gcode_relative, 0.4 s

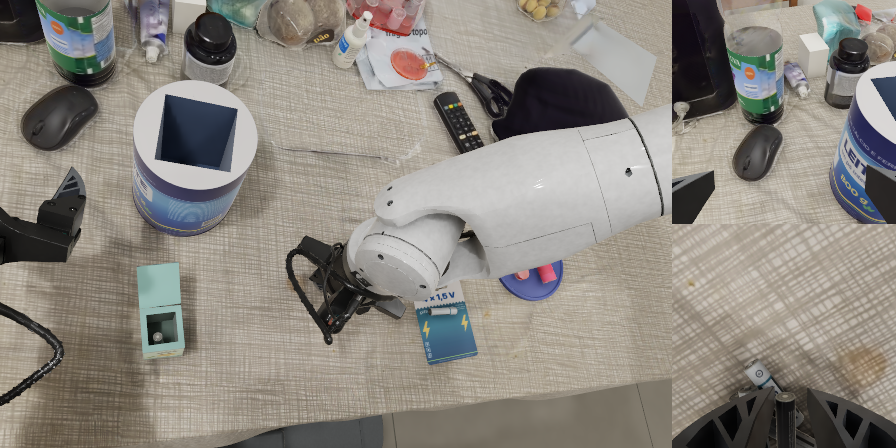R 281 -36 30, -1 0 -100, 61 79 0, 18. L 360 306 220, 78 -22 -59, -27 -96 0, 90. Camera 148 204 704, 30 -34 -89, -10 -94 32

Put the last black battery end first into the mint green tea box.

T1 G91 G1 X-0.5 Y-0.3 Z-4.3 A0.0 B0.0 C0.0 S14.9
